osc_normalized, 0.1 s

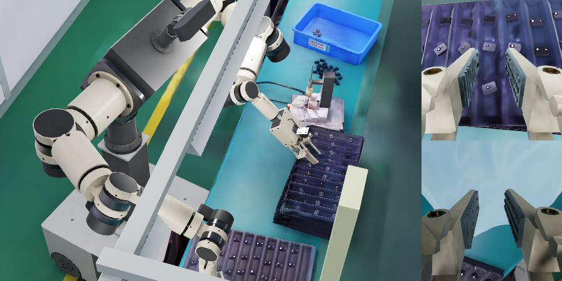R 681 -509 98, 0 0 -100, -70 -71 0, 24. L 696 93 178, 64 21 -73, 25 -97 -7, 25. Base. Head 0 60. Camera 1168 -1304 1761, -36 59 -72, 86 52 0

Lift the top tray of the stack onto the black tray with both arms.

[0.000, 0.000, 0.000, 0.000, 0.000, 0.000, 0.34, 0.048, -0.005, -0.018, -0.035, -0.009, -0.001, 0.35, 0.000, 0.000, 0.000, 0.000, 0.000]
